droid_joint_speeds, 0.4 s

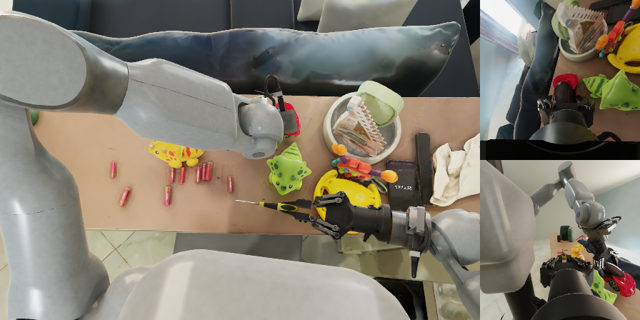R joints 24 -21 -77 133 65 8 -57, 224 -95 210, 7 97 -23, 100 -7 0, 15. L joints 115 86 -77 -110 -123 35 -28, 455 -47 80, 45 -13 -89, -86 -33 -39, 88. Camera 115 -18 892, 28 3 -96, 13 -99 0

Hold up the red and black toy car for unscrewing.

[0.00, 0.00, 0.00, 0.00, 0.00, 0.00, 0.00, 1.00, -0.10, -0.08, -0.02, -0.08, -0.01, 0.04, 0.04, 0.47]
